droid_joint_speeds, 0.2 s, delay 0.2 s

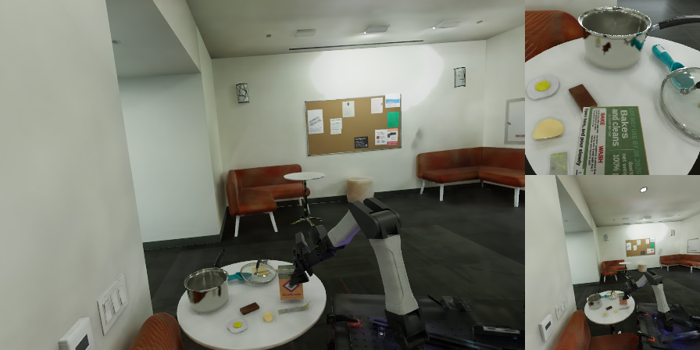R joints -56 107 62 0 -52 -41, 339 -291 83, 90 8 -44, 11 -99 4, 47. Camera 209 696 647, 21 -97 -14, -98 -20 -9

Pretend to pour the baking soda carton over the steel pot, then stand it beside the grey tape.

[0.00, -0.01, 0.01, -0.02, 0.01, 0.00, 0.60]
